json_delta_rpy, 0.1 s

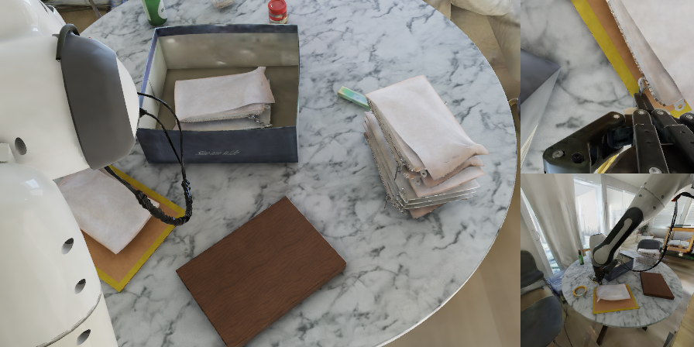R 582 225 36, -3 2 -100, -41 91 2, 1. Camera -10 -192 869, 55 10 -83, 5 -99 -9

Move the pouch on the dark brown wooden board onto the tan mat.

{"arm": {"position": {"x": 0.0, "y": 0.3, "z": 0.3}, "grip": 0.00}}
